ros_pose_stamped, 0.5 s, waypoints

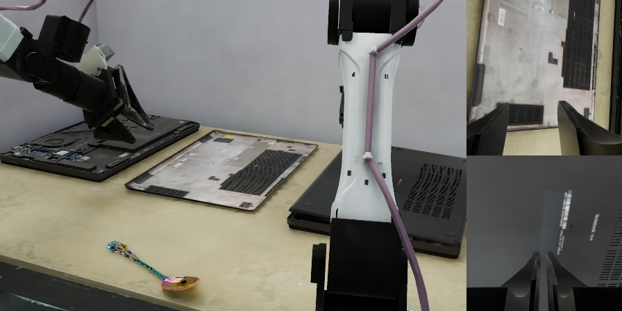R 483 -194 81, 46 -4 -89, 14 -98 12, 6. L 367 188 109, 81 -30 -49, 11 -76 64, 40. Camera -503 -410 418, 85 40 -33, 43 -90 0
right_pose: {position: {x: 0.4835, y: -0.1937, z: 0.0808}, orientation: {x: 0.968, y: 0.081, z: 0.234, w: 0.042}}
right_gripper: {position: 0.0058}
left_pose: {position: {x: 0.3669, y: 0.1885, z: 0.1095}, orientation: {x: 0.840, y: 0.205, z: 0.416, w: 0.282}}
left_gripper: {position: 0.0404}

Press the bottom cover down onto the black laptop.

right_pose: {position: {x: 0.4931, y: -0.2340, z: 0.0575}, orientation: {x: 0.980, y: 0.067, z: 0.189, w: -0.011}}
right_gripper: {position: 0.0000}
left_pose: {position: {x: 0.4337, y: 0.2090, z: 0.1167}, orientation: {x: 0.811, y: 0.274, z: 0.332, w: 0.395}}
left_gripper: {position: 0.0408}
